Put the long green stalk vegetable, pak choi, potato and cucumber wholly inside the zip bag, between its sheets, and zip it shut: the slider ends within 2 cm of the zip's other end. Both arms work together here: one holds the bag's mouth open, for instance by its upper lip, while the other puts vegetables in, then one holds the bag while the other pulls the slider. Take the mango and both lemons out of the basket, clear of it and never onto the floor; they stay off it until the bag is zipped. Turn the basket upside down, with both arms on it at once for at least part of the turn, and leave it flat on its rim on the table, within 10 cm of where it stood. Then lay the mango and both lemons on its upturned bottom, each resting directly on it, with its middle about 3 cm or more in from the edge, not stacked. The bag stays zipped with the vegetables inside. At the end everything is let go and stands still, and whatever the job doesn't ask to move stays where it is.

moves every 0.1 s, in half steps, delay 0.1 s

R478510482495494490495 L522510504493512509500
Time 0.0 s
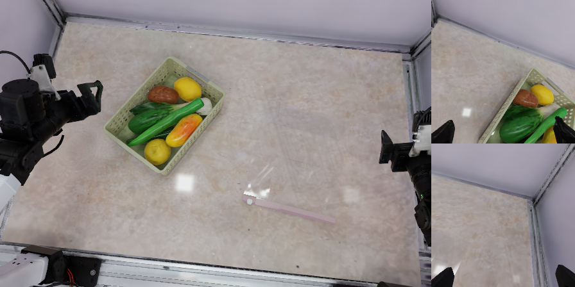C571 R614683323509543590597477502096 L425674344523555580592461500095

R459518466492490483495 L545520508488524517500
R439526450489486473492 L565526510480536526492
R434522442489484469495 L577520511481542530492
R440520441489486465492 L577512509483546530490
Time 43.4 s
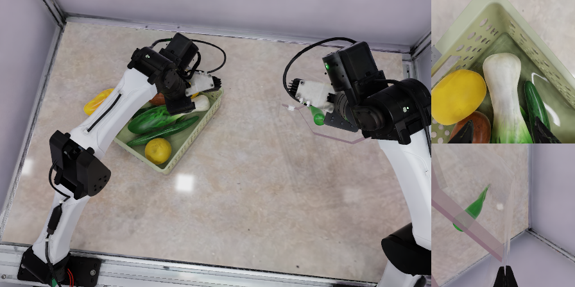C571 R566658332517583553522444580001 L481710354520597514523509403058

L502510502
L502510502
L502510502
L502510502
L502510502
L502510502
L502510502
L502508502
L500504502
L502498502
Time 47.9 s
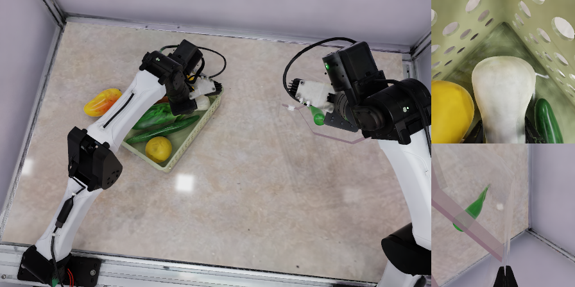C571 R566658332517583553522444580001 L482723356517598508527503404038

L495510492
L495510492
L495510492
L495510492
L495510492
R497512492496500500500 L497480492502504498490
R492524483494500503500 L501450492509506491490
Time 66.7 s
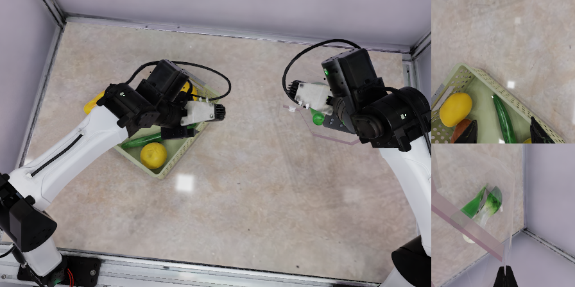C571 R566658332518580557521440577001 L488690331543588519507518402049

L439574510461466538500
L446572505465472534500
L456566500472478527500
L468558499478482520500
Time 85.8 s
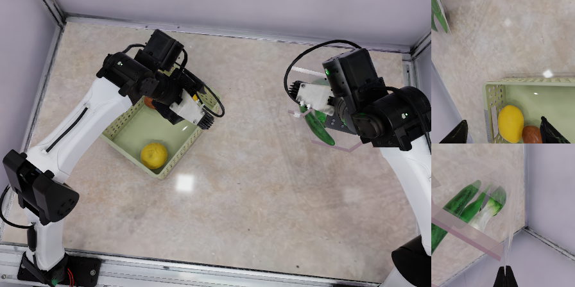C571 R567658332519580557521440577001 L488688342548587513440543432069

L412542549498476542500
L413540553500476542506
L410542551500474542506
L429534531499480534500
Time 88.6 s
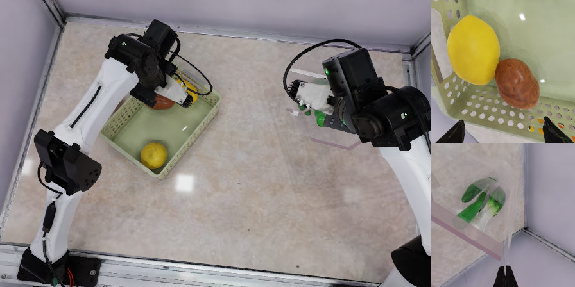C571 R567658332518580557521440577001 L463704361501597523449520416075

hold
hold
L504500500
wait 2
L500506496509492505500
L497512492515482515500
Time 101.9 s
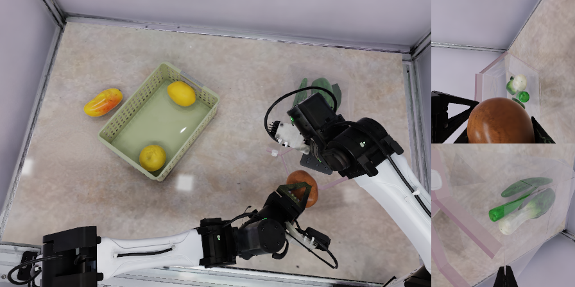C571 R558676313516590540530457585001 L551680288575527561491595470050

L539556589509490493500
L540558583510492495500
L539548575509494493500
L539540573509496491500
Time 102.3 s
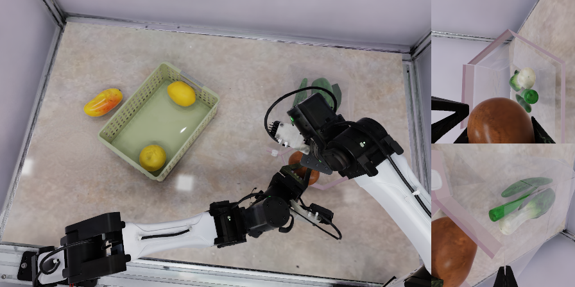C571 R558676313516590539530457585001 L555686301571523567494596473050

L537538569507498493500
L537542567508498495500
L536548563506500495500
L536550559
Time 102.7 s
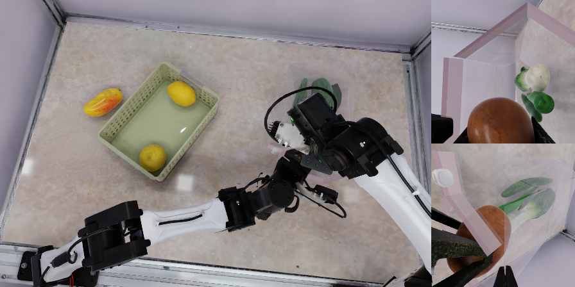C571 R558676313516590540530457585001 L559689311569518570498597477050

L525548548
L515544553502498500500
R499502494 L510540557
R499504492 L510542561
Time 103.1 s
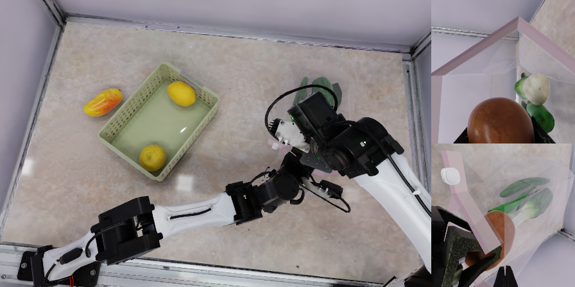C571 R558675314516590541531455584001 L563691315571516569499598479050

R499504492 L504546558
R499506490494498499500 L498548558500494502500
R499506488494498499500 L492550559498492504500
R501506488494498499500 L490550563498490504500
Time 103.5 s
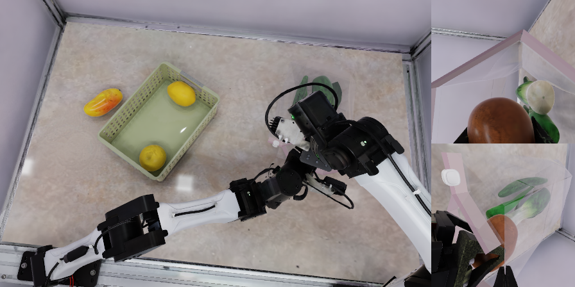C571 R558675315517589543532454583001 L566691317571514569501598480050

R501506486494498499500 L488552565499488506500
R501506488494498499500 L487550570499488506500
R501506488494498499500 L483552572499488506500
R501506488494498499500 L479550570497488506500
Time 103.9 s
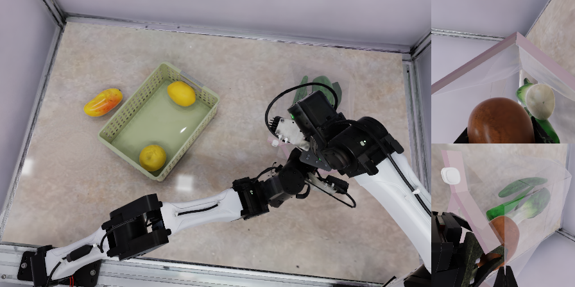C571 R558675315516589542532455584001 L568693318571514569500598481050

R505502493 L478540562498488504500
R507502493 L479538556498488502500
R507502493 L479538556498488502500
R507502493 L479538556498488502500
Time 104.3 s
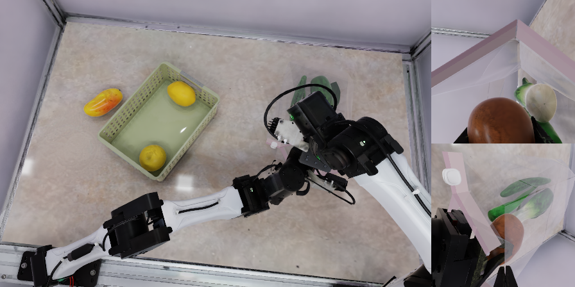C571 R557675314515590541532456584001 L568694319571514569499598480050

R507502493 L479538556498488502500
R505502493 L479538554498488502500
R503504492 L479534548498490504500
R505504487494498497500 L481528536498492504500
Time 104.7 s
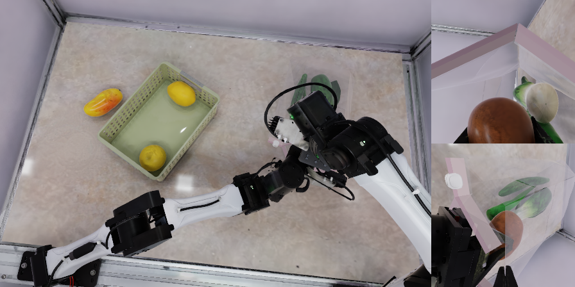C571 R557675315516589543532454583001 L567695322570514570501598480050

R506506483492498497500 L484520526498494504500
R506506483492498497500 L484520524498494504500
R506506483492498497500 L484520524499494506500
R506506483492498497500 L484522524499494506500
R506506483492498497500 L484522524499494506500
R506506483492498497500 L484520524499494506500
R506506483492498497500 L484522524498494504500
R506506483492496497500 L484520524498494504500
R506506483492496497500 L484520524499494506500
R506506483492498497500 L484522524499494506500
R506506483492496497500 L482520526499486508500
R506506483492496497500 L481520528501480510500
R506506483492496497500 L479520532501472512500
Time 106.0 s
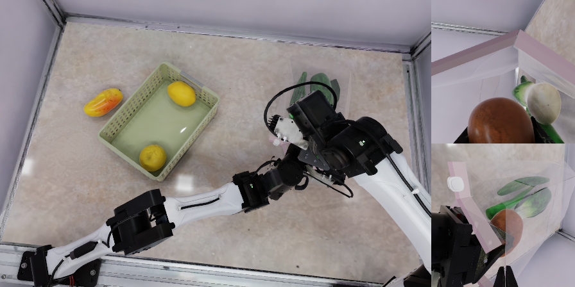C571 R557675316516588544533453582001 L567695323569513571501598481050

R506506481490496497500 L475520531502466516500
R506508479490496497500 L472520527502464518500
R504508480488496497500 L470520525502464518500
R504508478488496497500 L474520521502470516500
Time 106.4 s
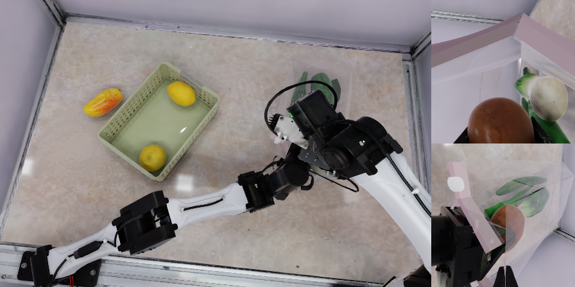C571 R558674316517588545533452581001 L567696326561513578501598482050

R504508478488496497500 L475518514501478514500
R504508478488496497500 L479518510501484512500
R504508478488496497500 L481516510499488510500
R504508480488496497500 L481516508499488510500
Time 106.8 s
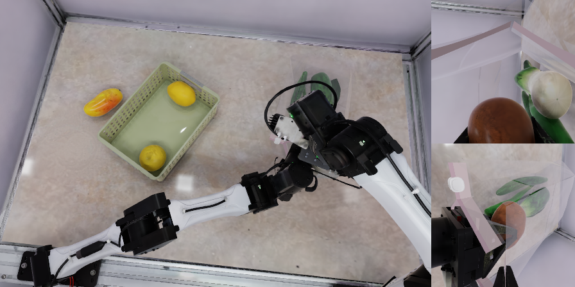C571 R557674316516588545533452582001 L566696327556514582500599483050

R506508479488496497500 L481516508499488510500
R504508480488496497500 L481516508499488510500
R506508479488496497500 L481516508499488510500
R506508479488496497500 L483516508499488510500
R506508479488496497500 L483516508499490510500
R506508479488496497500 L483516508499490510500
R506508479488496497500 L483514508499490510500
R506508479490496497500 L483516508499490510500
R506508479490498497500 L483516508499490510500
R506508479490498497500 L483516508499490510524
R506508479490498497500 L483516508499490510524
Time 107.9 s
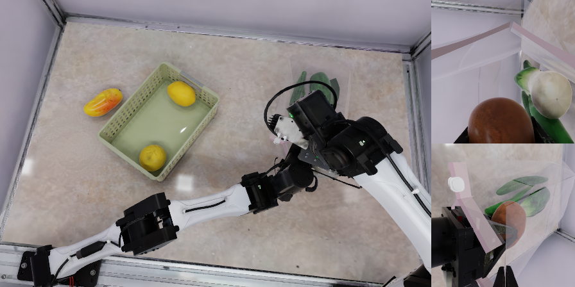C571 R557674316516588545532453582001 L566696327555514582499599483052

R508508479488498497500 L483512510499490508519
R515502485494502497500 L481512514498488502500
R517500486494504497500 L481512514498488502500
R519500486494504497500 L481512514498488502500
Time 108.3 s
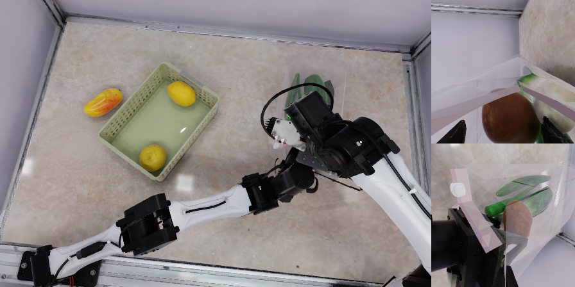C571 R556676315514589543530455584002 L566696326556515582497599484073

R517500486496504496500 L481512514498488502500
R517500488496504496500 L478506498496490502500
R517500488496504496500 L476502484496490502500
R517500488496504496500 L476502484496490502500
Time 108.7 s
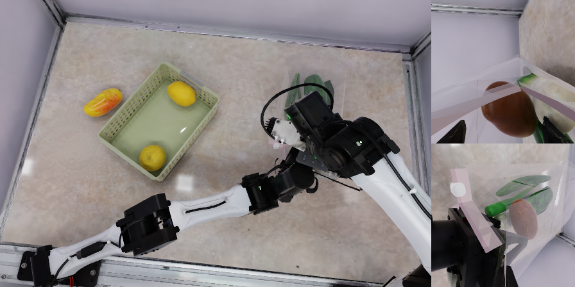C571 R556676315514590542530455584002 L566697326556515582496599484073

R517498490496504496500 L474498478496490502500
R518496494500504496500 L473492474496490502500
R518494496500504496500 L473488470496492500500
R518492502503506494500 L476484478496490500500
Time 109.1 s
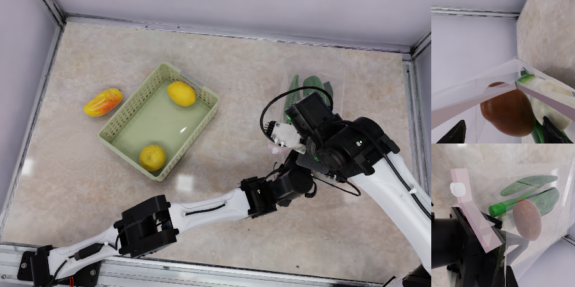C571 R555677313512591539530459586002 L565698323557516581495599484073

R519490506505506493500 L478480478496490498500
R519490508507504493500 L480476478498490498500
R519490508507504493500 L479476472498490498500
R519490510507504493500 L479474468498490496500
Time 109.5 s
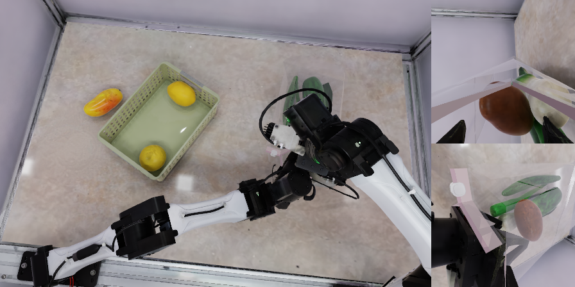C571 R555677312512592538530461587002 L565698322557517581494598484073

R519490510507504493500 L478472464498490496500
R521490512507504493500 L481470468498490496500
R521488514507504493500 L481470472498490496500
R522488516509504493500 L484468475498490496500
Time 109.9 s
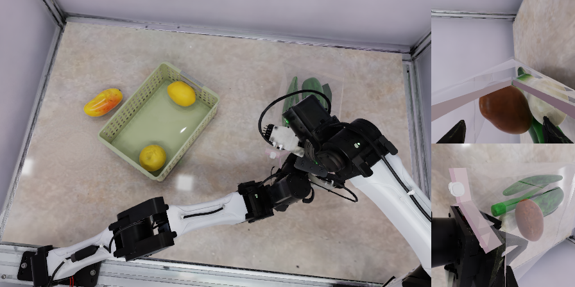C571 R554677311512592537530462587001 L564698321557518580493598483073

R522488516509504493500 L484468475498490496500
R522488516509504493500 L484468475498490496500
R522488518509504493500 L484468475498490496500
R522488516509504493500 L484468475498490496500
R522488516509504493500 L484470475498490496500
R522488518509504493500 L484468475498490496500
R522488518509504493500 L484468475498490496500
R522488518509504493500 L484468475498490496500
R522488518509504493500 L484468475498490496500
R522488518509504493500 L484468475498490496500
R522488518509504493500 L484468477498490496500
R522488518509504493500 L500500500500500500500
R522488518509504493500
R522488518509504493500
R522488518509504493500
R520488516509502493500
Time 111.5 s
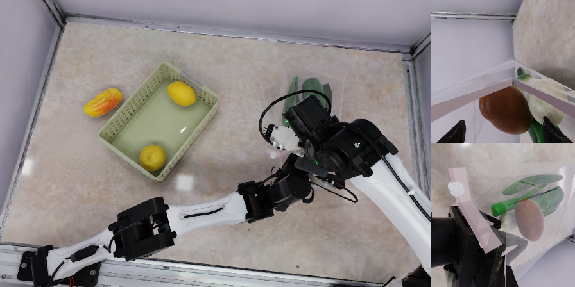C571 R554677311512592536531462587001 L564698320558518580493598483073

R520488516509502493500
R520488516509502493500 L498498498
R520488516509502493500 L496498498500498500495
R520488516509502493500 L496498498500496500495
R518488516509502493500 L496500498500496500492
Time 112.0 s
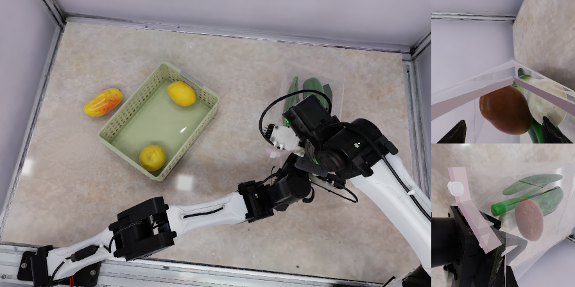C571 R555677311512592537531461587001 L565698321558518579493598483070

R517488514509502493500 L496500496500496502492
R517488514507502493500 L496500496500498502492
R517490514507502493500 L496502496500498502492
R517490514507502493500 L496502496500498502492
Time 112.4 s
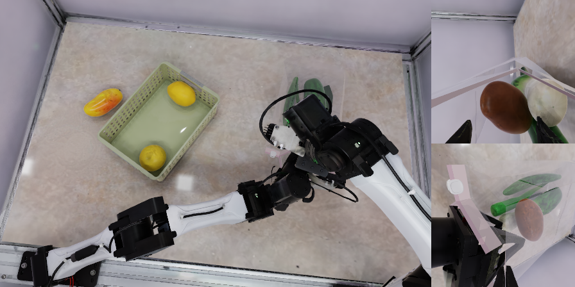C571 R555677311513592537531461587001 L565698321558517579494598483060

R515490515507502493500 L496502496500498502492
R515490515507502493500 L496502496500498502492
R515490515507502493500 L496502496500496502492
R515490515507502493500 L496504496500496502492
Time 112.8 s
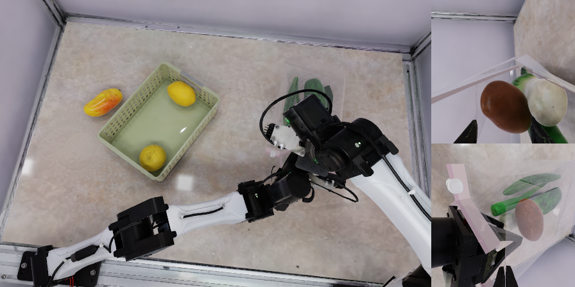C571 R555677311513592537531461587001 L565698321558517579494598483048

R515490513507502493500 L496504496500498502492
R515490513507502493500 L496502496500498502492
R515490513508502495500 L496504496500498502492
R515490513508502495500 L496504496500496502492
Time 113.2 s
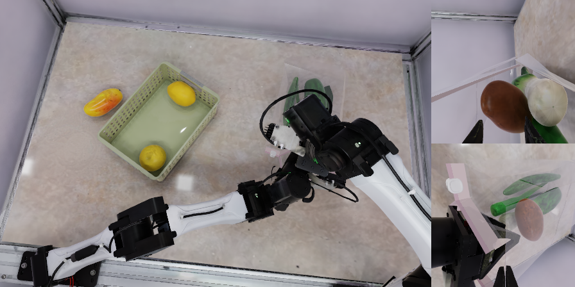C571 R555677311513592537531461587001 L565698321558517579494598483037

R515490513508502495500 L496504496500496502492
R515490513508502495500 L496504496500498502492
R515490513508502495500 L496504496500496502492
R515490513508502495500 L496504496500496502492
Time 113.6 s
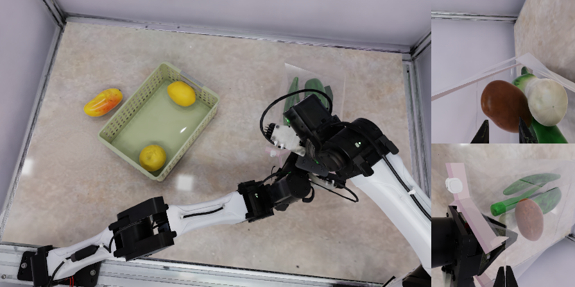C571 R555677311513592537531461587001 L565698321558517579494598483026

R513490513507502493500 L496504496500496502492
R513490513507502493500 L496504496500498502492
R513490513508502495500 L496504496500496502492
R513490513508500495500 L496504496500496502493
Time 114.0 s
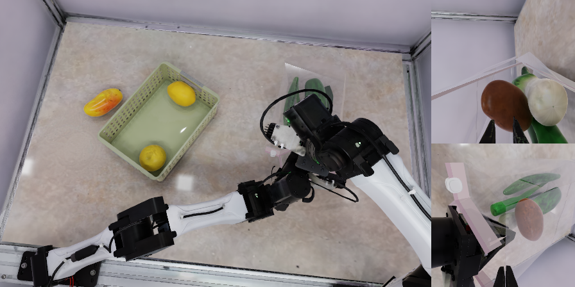C571 R555677311513592537531461587001 L565698321558517579494598483015

R513490513508500495500 L496504496498498502495
R513490513508500495500 L496504496
R513490513508500495500 L496506496
R513490513508500495500 L496506496
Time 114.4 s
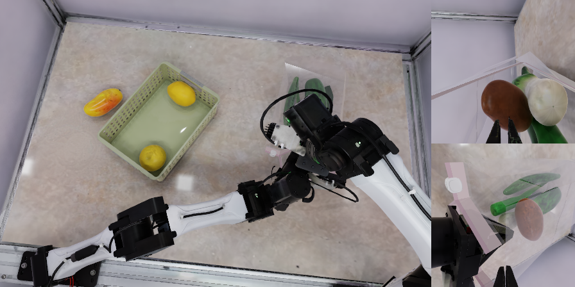C571 R555677311513592537531461587001 L565698321558517579494598483007

R513490511508500495500 L496506496
R513490511508500495500 L496506496
R513490511508500495500 L496504496
R513490511508500495500 L496504496
R513490511508500495500 L496504496
R513490511508500495500 L496504496
R513490511508500495500 L496504496
R513490511508500495500 L496506496
R513490511508500495500 L496504496
R511490511508500495500 L496504496
R511490511508500495500 L496506496
R511490511508500495500 L496506496
R511490511506500495500 L496504496
R511490511508500495500 L496506496
R511490511508500495500 L496506496
R511490511508500495500 L498494498
R511490511506500495500 L502484500
R511490511506500495500 L504472500
R509492511506500495500 L506464501
R505496508 L506458501
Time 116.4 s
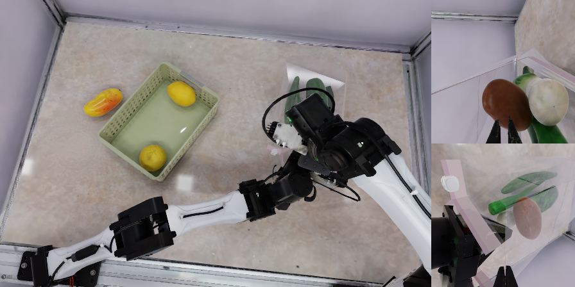C571 R557676312515591539532459585001 L565696321558517580494598483007

R500498504 L504472498
R496504502 L501480494
R494506501 L499484494
R494506501 L499484492
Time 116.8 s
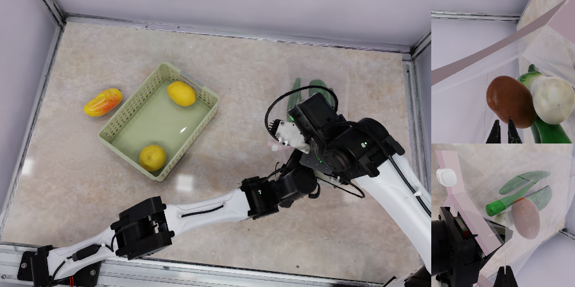C571 R558675313516590541532456584001 L566693322558518580494598483007

R494508501 L499484492
R494506501 L499484494
R494506501 L499482494
R496506500 L499482494
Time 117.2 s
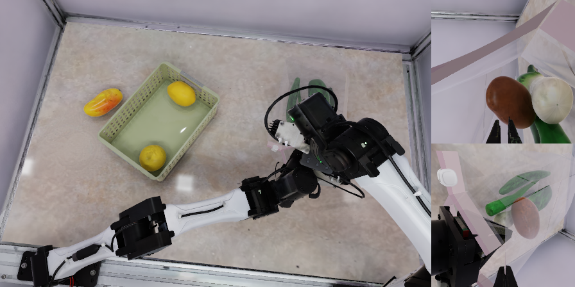C571 R558675313516590541531456584001 L566694322558519580493598482007

R496506500 L499484494
R496506500 L499484494
R496506500 L499482494
R496506500 L499484494
